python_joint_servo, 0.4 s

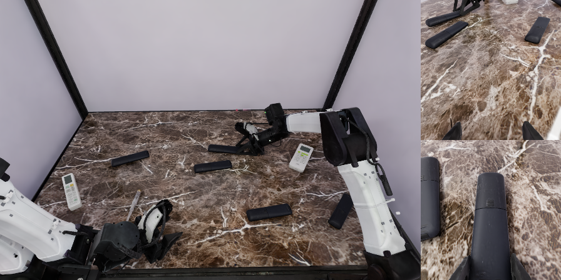R joints 21 145 109 -27 -50 -57, 483 -106 14, 3 82 -57, 100 -5 -2, 37. L joints -83 87 12 42 -32 -17, 128 99 57, 62 -65 -45, -73 -68 -1, 58. Camera -174 -20 663, 73 3 -68, 4 -100 -1
right.servo_j([0.374, 2.539, 1.896, -0.478, -0.881, -0.995])
right.gripper.move(0.037)
left.servo_j([-1.440, 1.510, 0.218, 0.736, -0.567, -0.296])
left.gripper.move(0.058)

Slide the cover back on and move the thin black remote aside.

right.servo_j([0.372, 2.526, 1.891, -0.493, -0.890, -0.993])
right.gripper.move(0.058)
left.servo_j([-1.440, 1.509, 0.218, 0.736, -0.563, -0.296])
